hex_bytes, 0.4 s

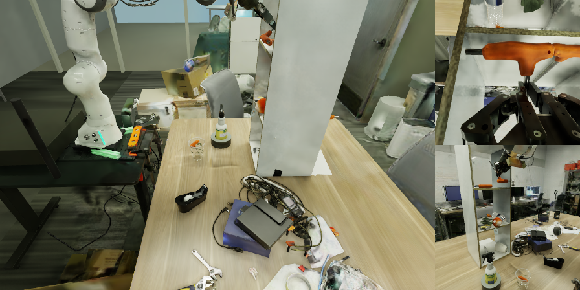R 218 170 1008, 74 68 4, -6 0 100, 9. Camera 872, 0 59 80, 100 0 0

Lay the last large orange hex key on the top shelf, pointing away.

7D47FEA20800800800FFF
